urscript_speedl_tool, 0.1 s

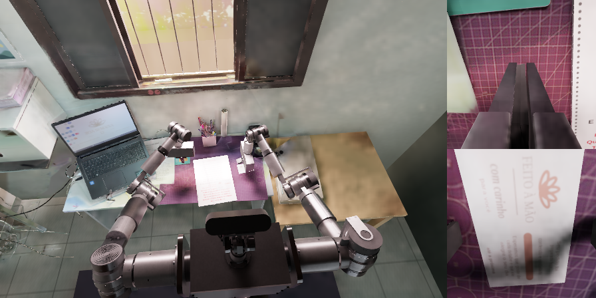R 107 1298 760, -1 100 1, -17 -1 99, 76. L -248 1222 755, 0 100 0, 100 0 1, 0. Camera 1314, -1 83 56, 100 2 0

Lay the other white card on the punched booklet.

speedl(in_tool([-0.001, 0.001, 0.018, 0.00, 0.00, 0.00]), a=5) # right
rq_move(11) # right
speedl(in_tool([0.000, 0.000, 0.000, 0.00, 0.00, 0.00]), a=5) # left
rq_move(254) # left
